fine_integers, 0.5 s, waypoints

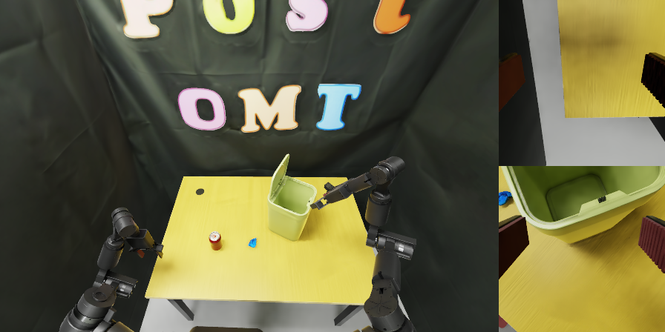R 537 -335 361, 35 31 -89, 65 -76 -1, 83. L 369 459 127, -2 -2 -100, -1 -100 2, 86. Camera -84 -62 1216, 70 4 -71, 3 -100 -3
53729,-33477,36137,-27159,-9970,-6664,8330,36904,45863,12707,31196,-94,-360,8560

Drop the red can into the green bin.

53537,-14927,32258,-26749,-8267,-4814,8540,36990,45625,12706,31191,-119,-376,8560
